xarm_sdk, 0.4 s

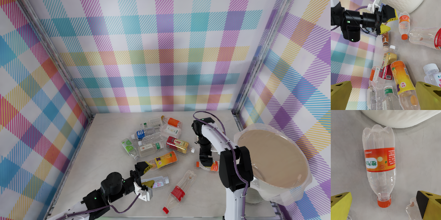R 329 -261 98, -21 -24 -95, -96 21 16, 79. L 207 37 194, 52 -81 -28, -51 -3 -86, 79. Camera -63 -51 888, 70 2 -71, 0 -100 -3
right.set_servo_cartesian([329.2, -260.6, 98.1, 170.4, -16.2, -99.5])
right.set_gripper_position(721)
left.set_servo_cartesian([206.7, 37.2, 193.6, -107.8, -25.3, -139.2])
left.set_gripper_position(726)

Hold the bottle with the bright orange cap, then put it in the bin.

right.set_servo_cartesian([321.4, -278.5, 41.7, 170.6, -24.0, -94.4])
right.set_gripper_position(710)
left.set_servo_cartesian([206.8, 38.5, 192.0, -108.0, -25.3, -138.9])
left.set_gripper_position(725)
